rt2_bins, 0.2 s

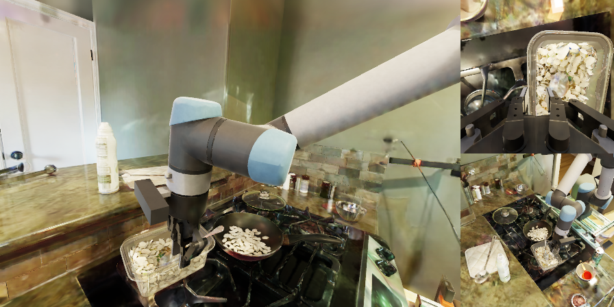R 530 272 139, 16 -4 -99, 96 -21 16, 28. Camera 258 483 414, 60 -78 -19, -78 -62 7

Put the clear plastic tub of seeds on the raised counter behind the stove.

0 129 128 122 128 128 128 172
